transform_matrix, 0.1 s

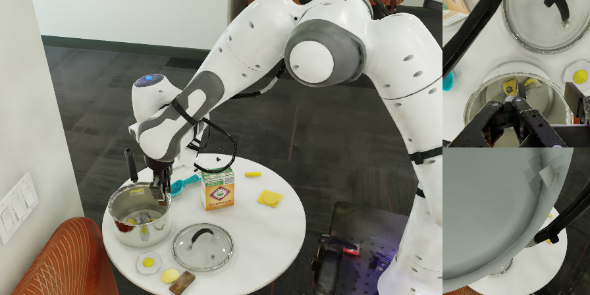R 628 -91 158, -4 -1 -100, -22 98 0, 48. Camera 188 701 973, 27 -76 -59, -94 -33 0
matrix: -0.975 -0.218 -0.037 0.628 -0.217 0.976 -0.008 -0.091 0.038 0.000 -0.999 0.158; gripper: 0.048

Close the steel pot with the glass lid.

matrix: -0.798 -0.603 -0.008 0.573 -0.603 0.798 -0.004 -0.089 0.009 0.001 -1.000 0.158; gripper: 0.044
